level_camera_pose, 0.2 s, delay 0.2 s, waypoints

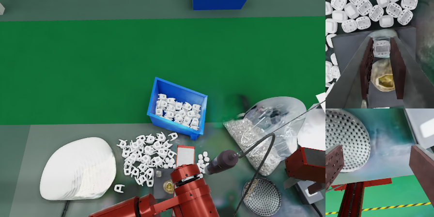R 370 639 29, -5 97 -26, 98 0 -18, 59. L 52 688 35, 6 100 -1, -11 0 -99, 15. Camera 739, -1 92 38, 100 1 0
R592660257495597474598500482059 L513672259506600499489500401015

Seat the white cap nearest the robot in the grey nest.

R592660257495596474598500481060 L513673259505600499489500401012
